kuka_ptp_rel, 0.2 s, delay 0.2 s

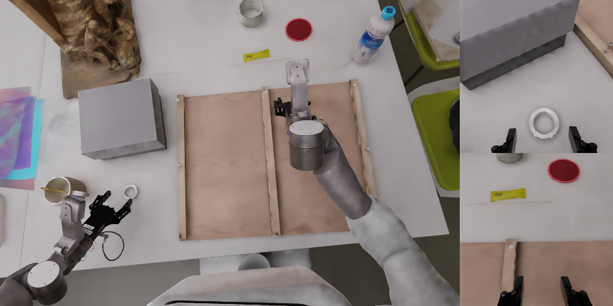R joints 11 20 -28 -114 67 53 -67, 482 -160 118, 70 -4 -71, -6 -100 0, 44. L joints -21 103 91 -120 -60 -27 9, 275 355 58, 71 -33 -62, -43 -90 -1, 63. Camera 157 -32 851, 26 7 -96, -10 -99 -9

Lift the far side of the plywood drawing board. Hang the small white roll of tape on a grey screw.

R: PTP_REL {A1 -1.48, A2 -2.20, A3 -1.26, A4 1.47, A5 -4.14, A6 -1.15, A7 1.30}
R: GRIP(43.6)
L: PTP_REL {A1 0.01, A2 0.17, A3 -0.04, A4 0.00, A5 0.01, A6 0.16, A7 -0.10}
L: GRIP(64.4)
